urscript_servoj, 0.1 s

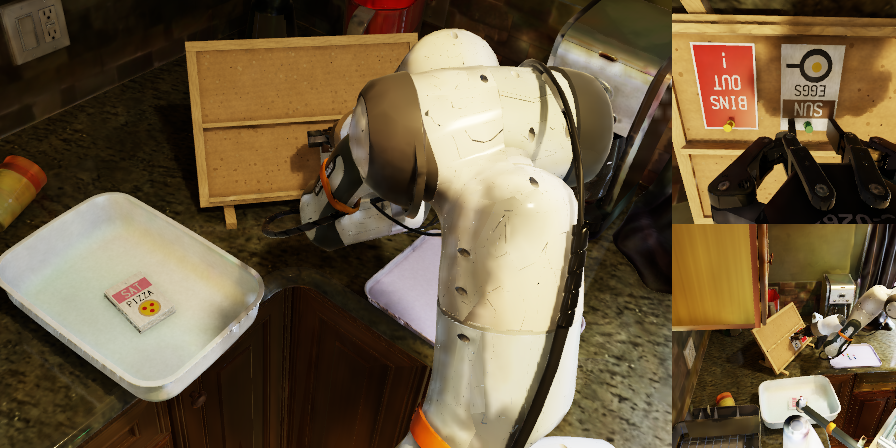R joints 9 26 -5 -125 -10 208 7, 732 99 122, 81 15 -57, -19 98 -1, 36. Camera -255 192 837, 73 -8 -68, -4 -100 8
servoj([0.1637, 0.4536, -0.0845, -2.1771, -0.1832, 3.6217, 0.1135])
rq_move(145)

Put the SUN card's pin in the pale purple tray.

servoj([0.1517, 0.4501, -0.0757, -2.1787, -0.1948, 3.6159, 0.1233])
rq_move(206)
